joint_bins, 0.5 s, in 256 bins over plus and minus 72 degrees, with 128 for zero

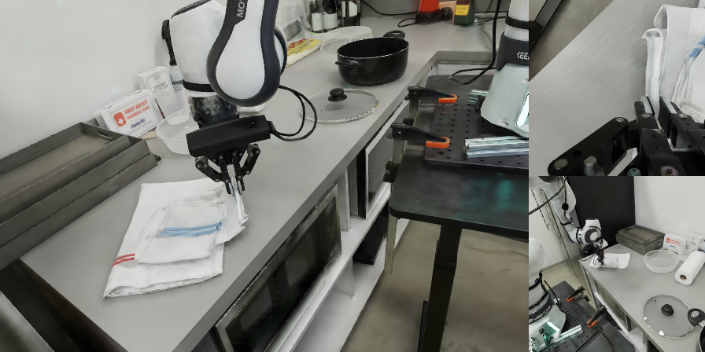R joints 39 38 -10 -124 15 161 69, 489 252 74, 1 1 -100, 78 62 1, 9. Camera 117 720 476, 45 -71 -55, -89 -43 -17

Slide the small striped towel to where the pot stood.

105 121 130 121 122 129 77 1
